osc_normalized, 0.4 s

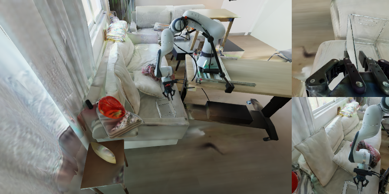R 292 322 142, -35 73 -59, 93 34 -13, 29. Camera 385 1268 1098, 12 -70 -71, -99 -17 0

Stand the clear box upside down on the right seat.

[-0.018, 0.042, -0.042, 0.003, -0.002, 0.005, 0.34]
